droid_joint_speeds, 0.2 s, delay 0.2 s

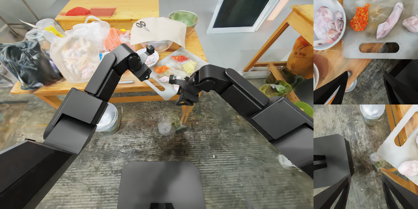R joints -33 27 44 -90 -48 41 74, 513 -74 90, 7 43 -90, 98 -18 0, 56. L joints 36 -13 -28 77 25 -25 -78, 650 95 110, 36 -24 -90, -73 -67 -12, 66. Torso joints 60. Base. Camera 219 26 546, 50 0 -87, 0 -100 0

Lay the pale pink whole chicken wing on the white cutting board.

[0.00, 0.00, 0.00, 0.00, 0.00, 0.00, 0.00, 0.42, 0.00, 0.00, 0.00, 0.00, 0.00, 0.00, 0.00, 0.33, 0.000, 0.051, 0.000, 0.00]
